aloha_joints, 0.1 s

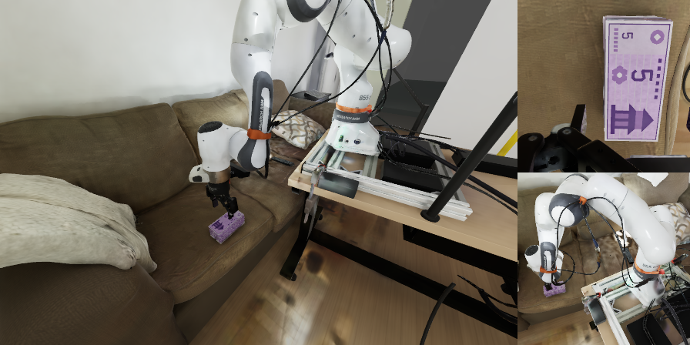R joints 54 56 2 -111 -10 168 -16, 302 473 269, 1 0 -100, -99 14 -1, 88. Camera -76 812 779, 44 -70 -56, -85 -53 0
[0.945, 0.986, 0.033, -1.938, -0.183, 2.934, -0.287, 1.00]

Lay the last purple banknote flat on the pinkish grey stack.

[0.920, 0.780, 0.063, -2.085, -0.174, 2.864, -0.296, 1.00]
